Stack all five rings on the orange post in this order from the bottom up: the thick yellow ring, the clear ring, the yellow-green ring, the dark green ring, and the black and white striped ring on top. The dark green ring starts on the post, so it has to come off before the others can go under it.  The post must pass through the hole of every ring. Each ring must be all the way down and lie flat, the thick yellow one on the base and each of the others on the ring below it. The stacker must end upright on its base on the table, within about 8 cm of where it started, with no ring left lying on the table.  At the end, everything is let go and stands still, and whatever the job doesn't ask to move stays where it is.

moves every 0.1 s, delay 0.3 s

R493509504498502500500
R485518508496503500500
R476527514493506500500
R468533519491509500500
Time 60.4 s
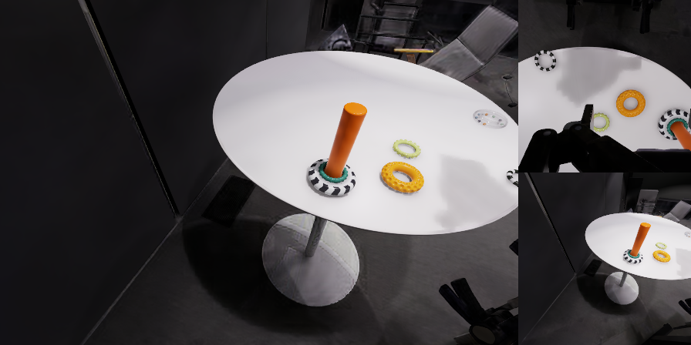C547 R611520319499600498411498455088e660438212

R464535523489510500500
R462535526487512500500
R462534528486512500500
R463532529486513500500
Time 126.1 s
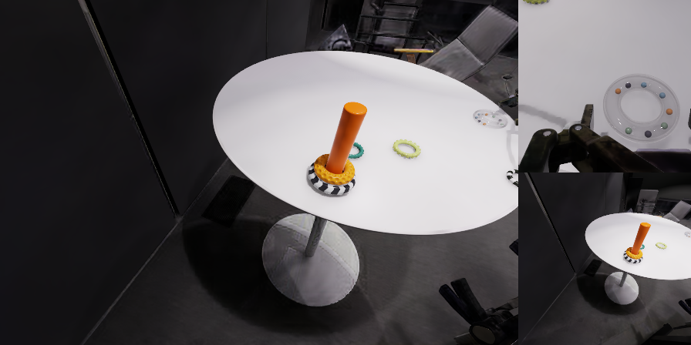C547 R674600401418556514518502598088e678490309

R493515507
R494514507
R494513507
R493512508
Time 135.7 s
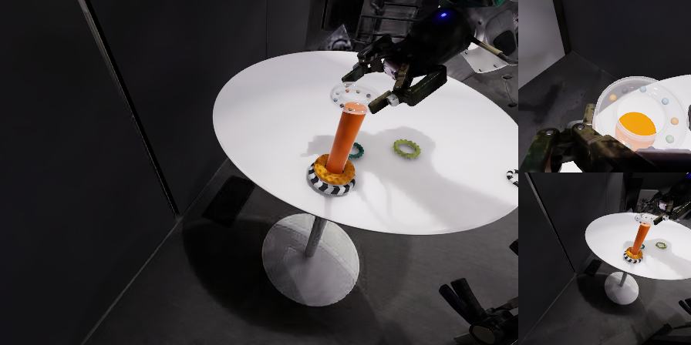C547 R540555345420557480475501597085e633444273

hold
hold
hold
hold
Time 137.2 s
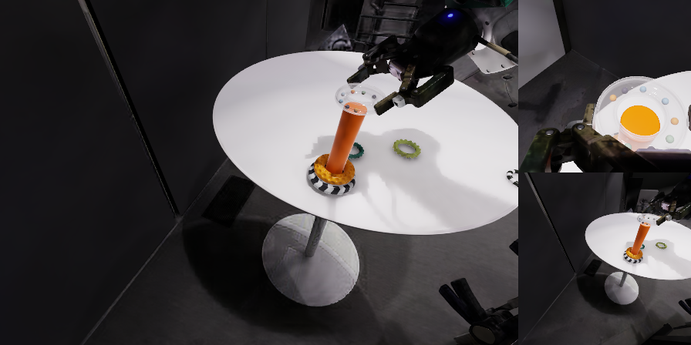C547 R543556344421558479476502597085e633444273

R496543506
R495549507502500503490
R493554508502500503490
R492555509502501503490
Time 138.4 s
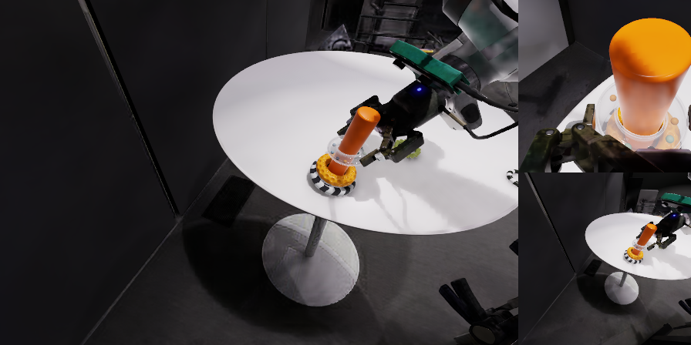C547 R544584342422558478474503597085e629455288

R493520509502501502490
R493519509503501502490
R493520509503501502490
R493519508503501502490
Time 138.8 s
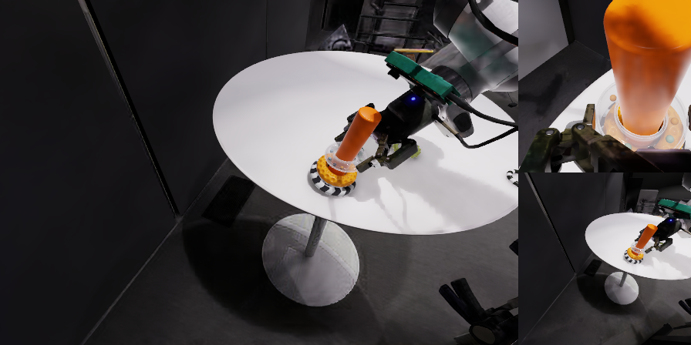C547 R544588342422558477474503597085e628458290

R493516508503501502490
R494513508503501502490
R494511508502501502490
R494510508502501502490
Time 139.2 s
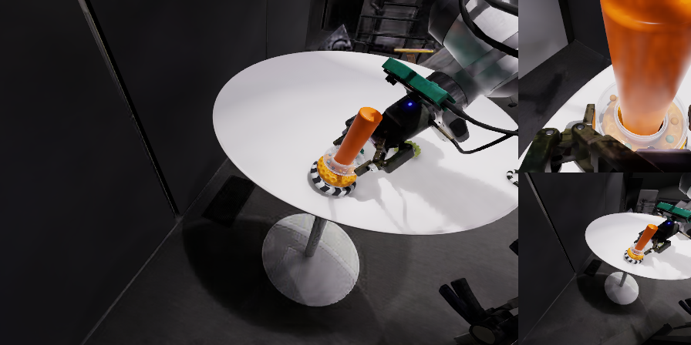C547 R544591343422558477474503597085e627459291

R494509508502501502490
R495509507
R497508504
R498505502
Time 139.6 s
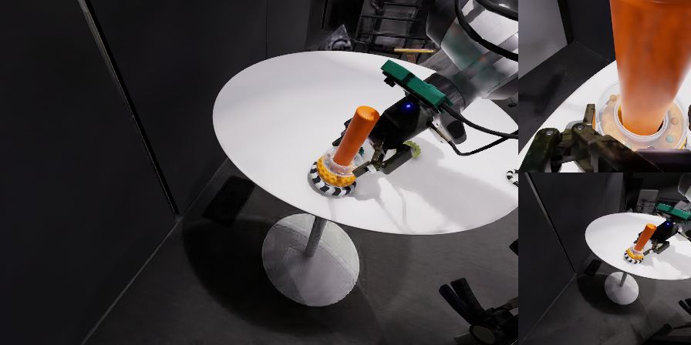C547 R543592343421557478475502597085e627460292

R499502501
hold
hold
hold
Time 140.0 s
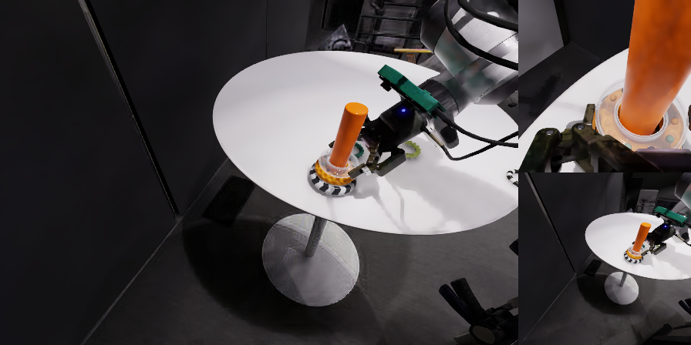C547 R542594345420556479475501597085e626462294

hold
R501499499
R501499499
R501498499500500499514
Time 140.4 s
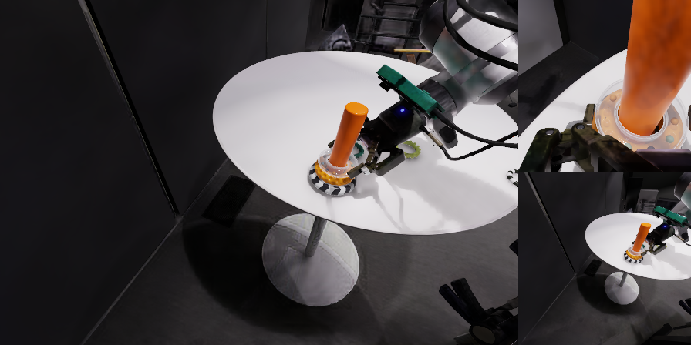C547 R542594345420557479475500597085e626462294

R501498499
R501498499
R501498499
R511491502
R520485505
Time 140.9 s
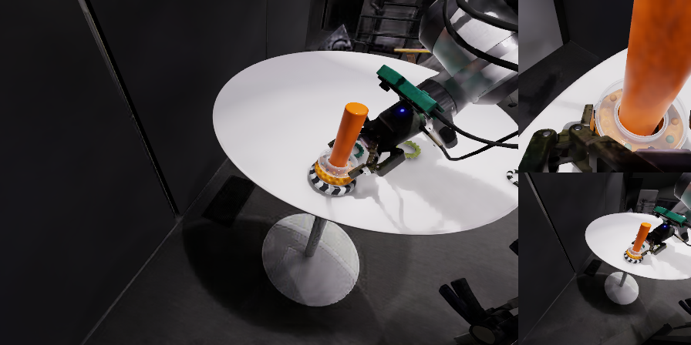C547 R542594345420557479475500597088e626462294

R533483510
R543483510
R546484508
R548489508497498501500
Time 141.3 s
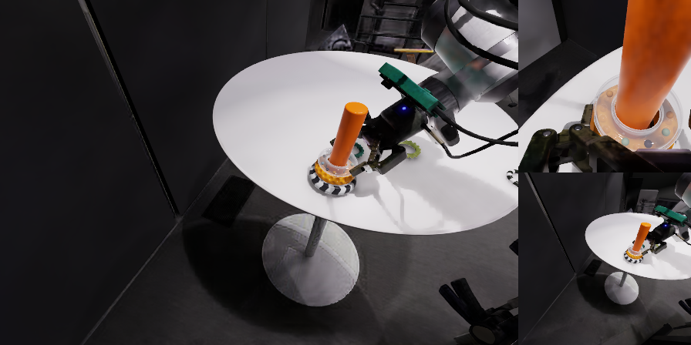C547 R545593348421558481476499597088e627461293

R548494507497498502500
R545498506497497502500
R545501507497497502500
R544504509497496501500
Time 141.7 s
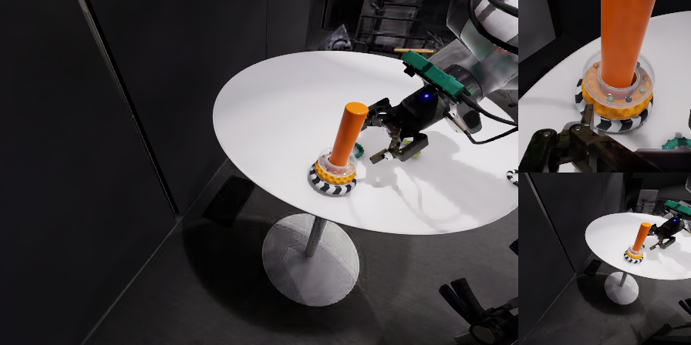C547 R558590354421559483478498598088e632459293

R542506510498496502500
R542508513498496502500
R541511515498495502500
R541513515498495502500
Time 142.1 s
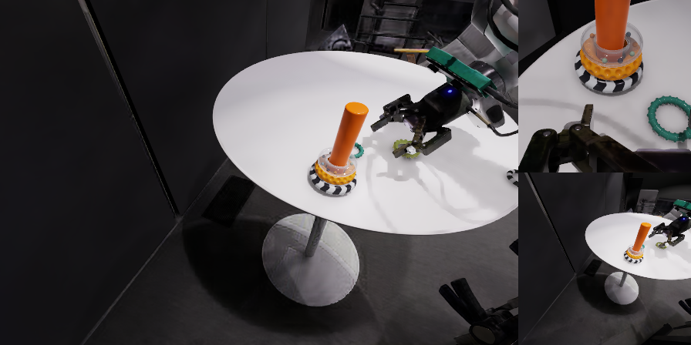C547 R572591358421559483479500598088e636460295

R541515516498495503500
R540516516498496503500
R537516514498496503500
R529513510498495503500
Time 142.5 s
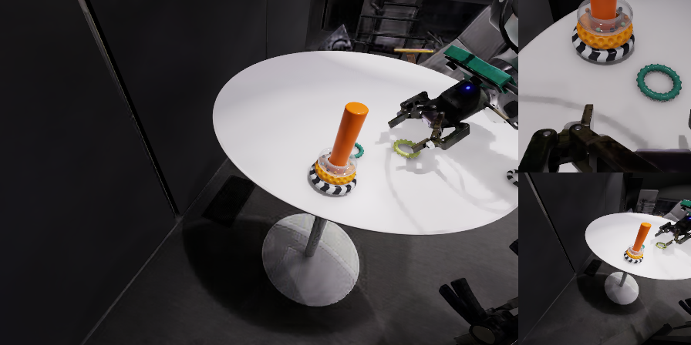C547 R584593364421559483479500598088e640462298

R524512507498495502500
R520511504499495502500
R518511502499495502500
R516510501498495502500
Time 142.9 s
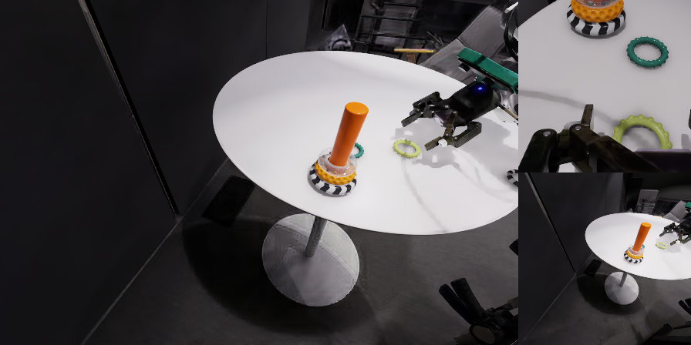C547 R594596369421559483479500598088e644466301

R515509499498495503500
R513508499498496503500
R513508498498496503500
R513508498498496502500
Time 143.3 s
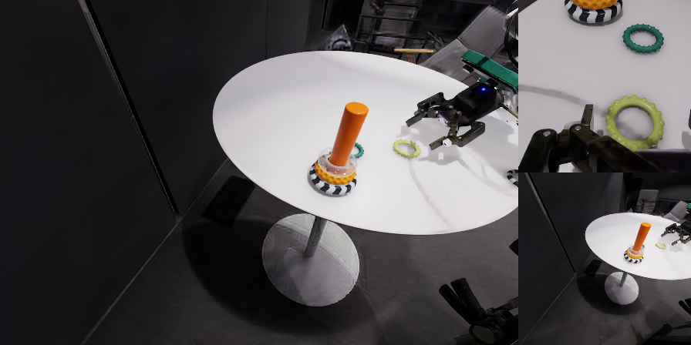C547 R598598371421559483479499598088e645468303

R513507497498495502500
R510506497498495502500
R508505495498496502500
R506505494498496503500
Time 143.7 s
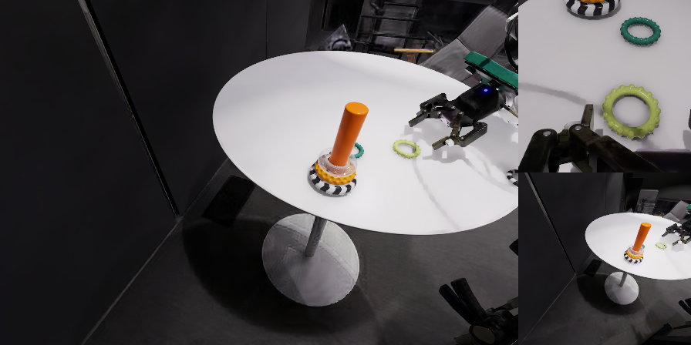C547 R601599373421559483479499598088e646469304

R505505493498496503500
R504504493498496503500
R504504494498496502500
R504504495498497502500
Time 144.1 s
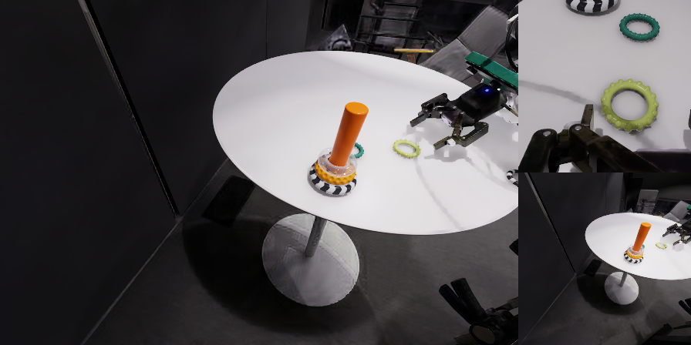C547 R602599373421559483479499598088e647470304

R502503497
hold
hold
R497498500
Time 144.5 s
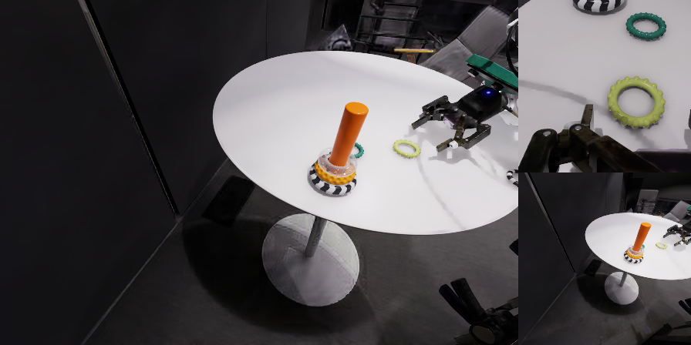C547 R603600371421557480476501597088e648471305

R498498500
R499498500
hold
hold
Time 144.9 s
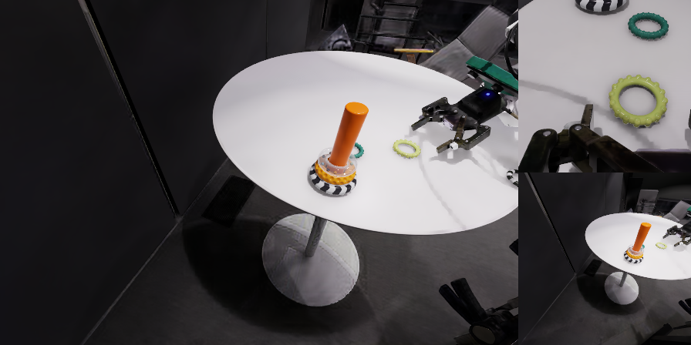C547 R603600371420557479475501597088e648472306

hold
R496504499
R491510499
R491510499
R489512499
R489513500
R488514502
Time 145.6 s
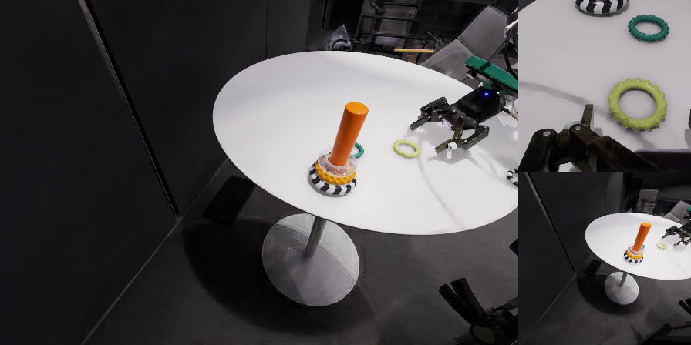C547 R601601371420556478474501597088e648473306

R488513503
R490512504502502498500
R490511504502502498500
R490510504502502498500
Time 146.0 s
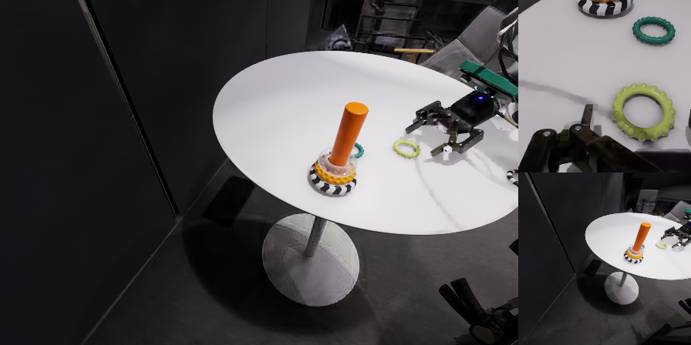C547 R599602369420555477473502596088e648473307

R489509504502502499500
R490509504502503499500
R492509505501503499500
R494508506501503499500
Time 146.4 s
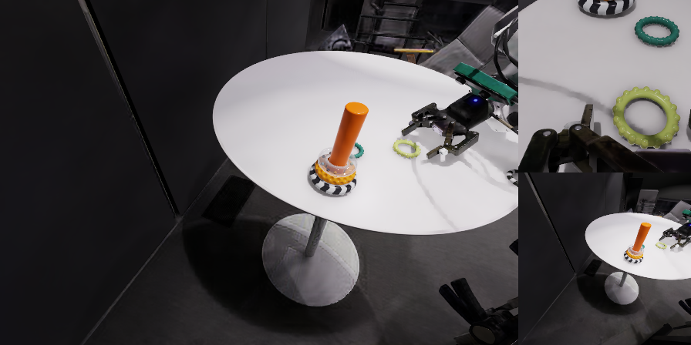C547 R597603369421556476472501596088e647474307

R496508506501503499500
R496507507502504499500
R496507507502504499500
R496507507502503499500
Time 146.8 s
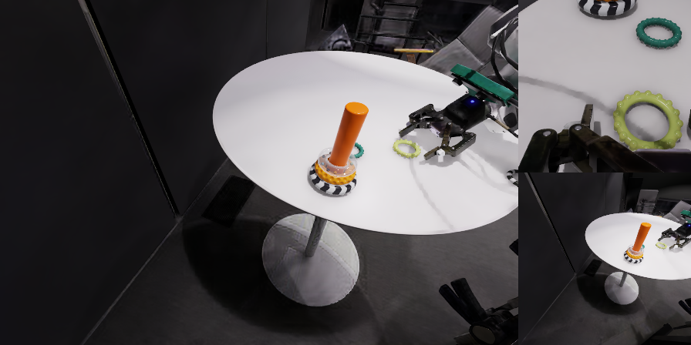C547 R596604368421556476472502596088e646474307

R496506504
R498505502
R499503501
R501501501
R503500501
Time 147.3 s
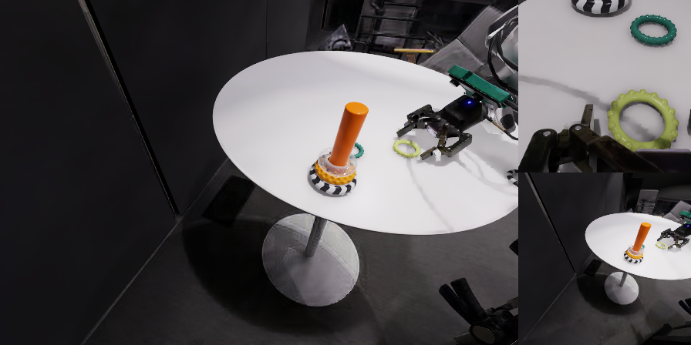C547 R594605370420557479475501597088e646475307

R503499501
R502499500
hold
R499498499
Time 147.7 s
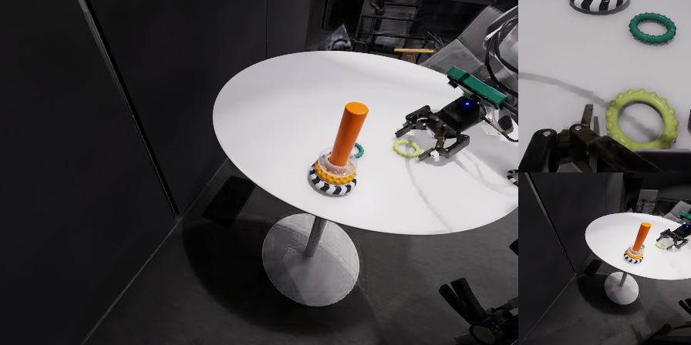C547 R595606370421557479475500597088e645475307

R499498499
R499498499
hold
hold
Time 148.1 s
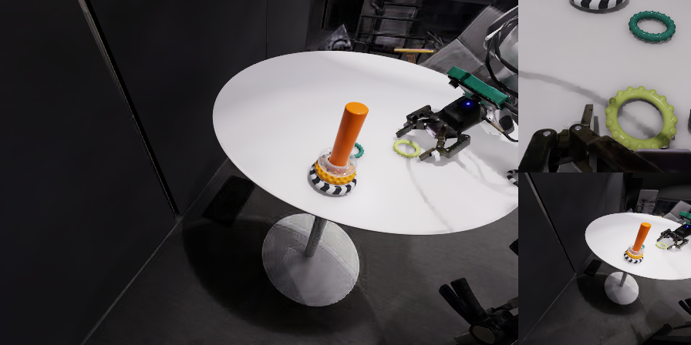C547 R595606370421557479475500597088e645475307

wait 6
R500498499499500500460
R500498499499500500460
R500498500499500500460
R500498500499501500460
R500499500500501500460
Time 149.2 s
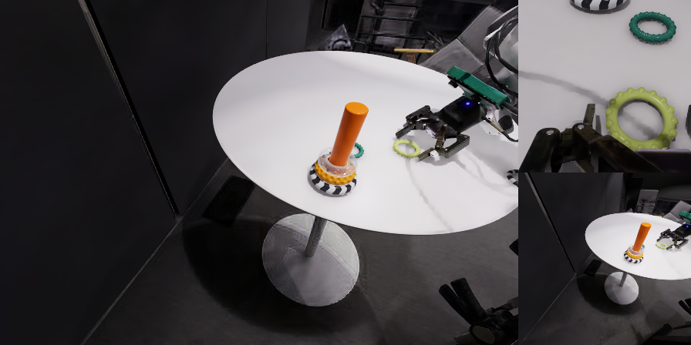C547 R594606370421557479475500597075e645475307

R500499500500501500460
R500486499500501499460
R499472499500500499460
R490452494
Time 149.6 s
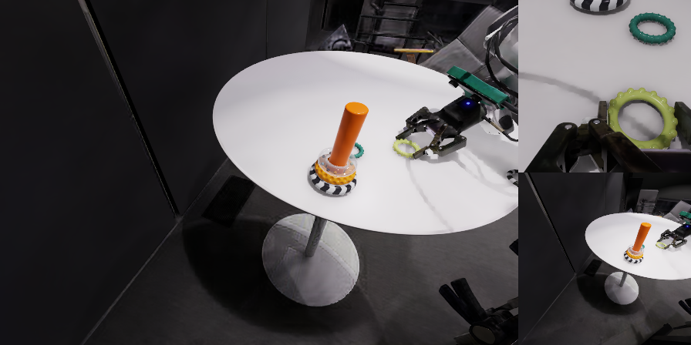C547 R594606370420557479475500597065e645474307

R482437487
R471431478
R464431472
R459433468
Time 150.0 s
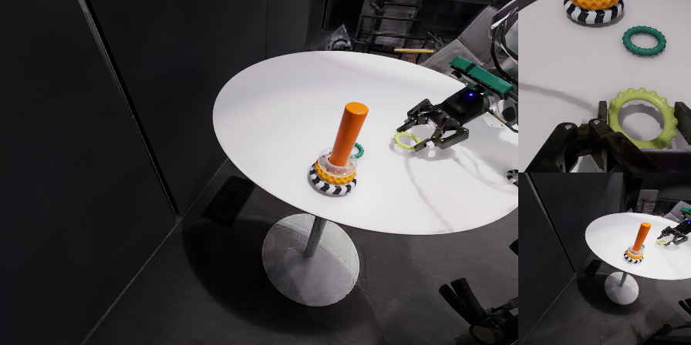C547 R592596372420556480475499597065e644469303

R458436467
R459438468
R460440470
R458445470500503498490
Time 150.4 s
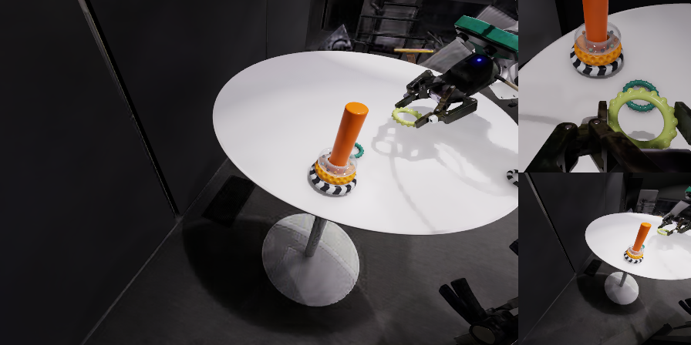C547 R579575366420556478473500596065e641457292

R455450470500503498490
R456466471501503497490
R458481472501503497490
R463493475501503497490
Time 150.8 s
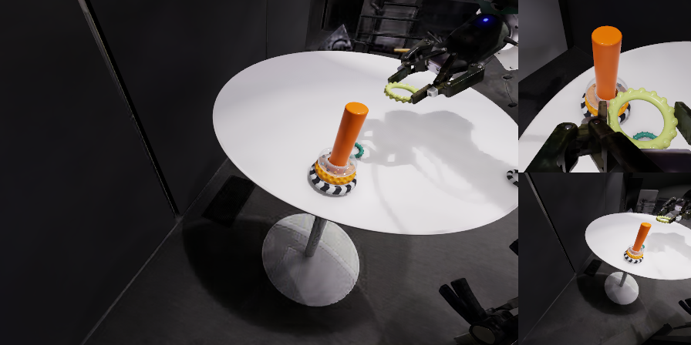C547 R565556358420555477472501596065e638448281

R473500482501503497490
R479506487501503498490
R483509490501504498490
R485510492501503498490
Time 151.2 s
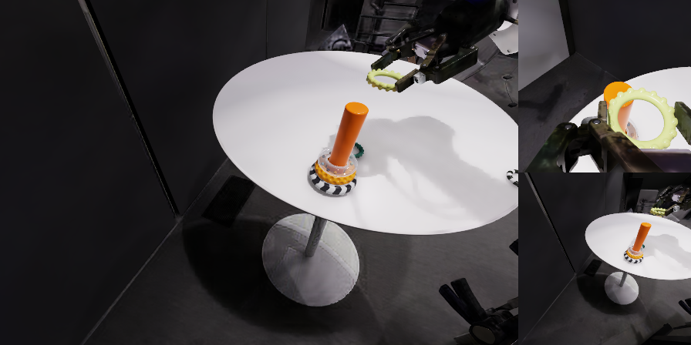C547 R552550350420555476472501596065e636444274

R487510493502503498490
R488509495502502498490
R490508496502502498490
R491508497502502498490
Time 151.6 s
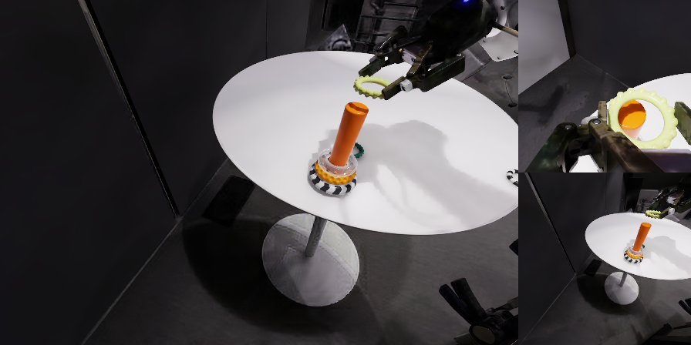C547 R547551347420555477473502596065e635443272

R491509498502502498490
R491509498502502498490
R491509498502502498490
R494509500502502498490
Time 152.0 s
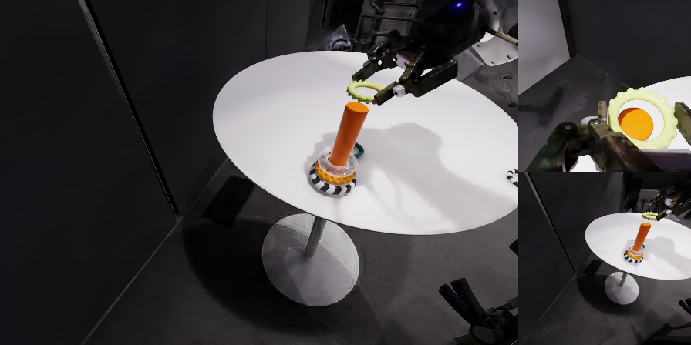C547 R544552345420555477473502596065e634443272

R496508502502502498490
R498507503502502498490
R498507504502502498490
R498507503502502498490
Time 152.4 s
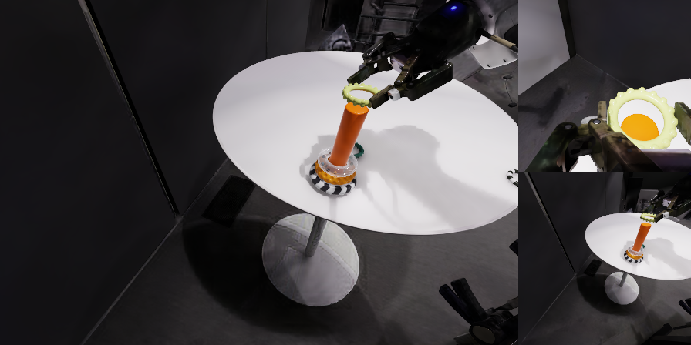C547 R542553344420556477473502596065e633443272

R498507503502502498490
R498506502
R499504501
R500502502
